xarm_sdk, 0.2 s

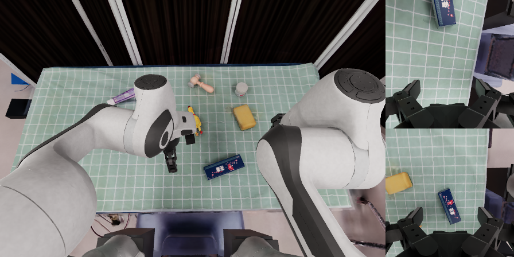R 326 -246 304, 0 1 -100, -100 -2 0, 85. L 322 54 192, -28 -7 -96, -94 -18 29, 85. Camera 158 -14 880, 37 0 -93, 1 -100 0
right.set_servo_cartesian([326.4, -245.5, 304.4, 179.8, 0.4, -88.8])
right.set_gripper_position(849)
left.set_servo_cartesian([321.9, 54.1, 192.1, 163.2, -1.1, -79.0])
left.set_gripper_position(849)

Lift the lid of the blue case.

left.set_servo_cartesian([325.5, 36.8, 182.4, 162.2, -1.4, -77.6])
